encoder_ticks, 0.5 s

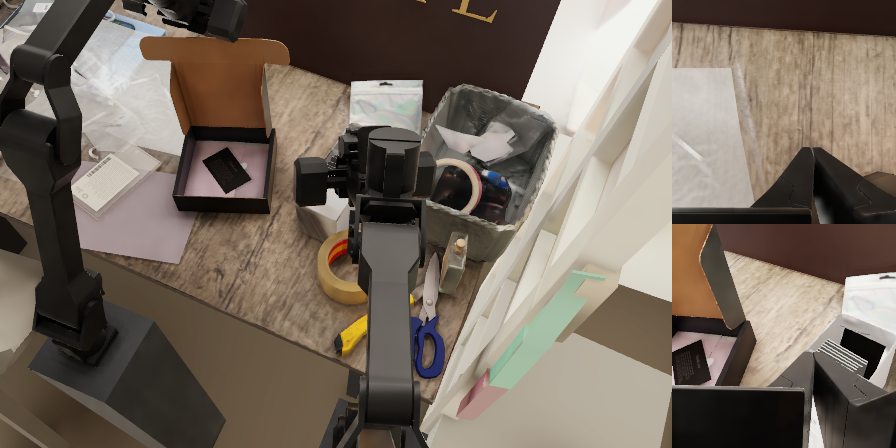R joints 18 67 47 -9 -16 1, 337 -69 219, 72 53 -45, 53 -84 -14, 0. L joints 1 113 122 -69 0 0, 477 243 239, 49 1 -87, 2 -100 0, 0. Camera -137 -240 882, 47 19 -86, 38 -92 0
2253,2807,2581,1951,1865,2055,0,2064,3339,3433,1265,2050,2052,0

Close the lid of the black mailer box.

2253,2807,2581,1951,1865,2055,0,2058,3384,3468,1192,2048,2051,0
